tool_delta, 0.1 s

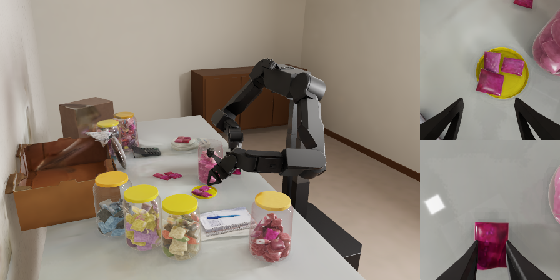R 131 785 1716, 2 89 -46, -100 3 1, 32. L 14 717 1464, -54 78 32, 51 1 86, 63. Camera 809, 0 34 94, 100 0 0

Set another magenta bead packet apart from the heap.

R497508502498501499490 L500500500500500500501
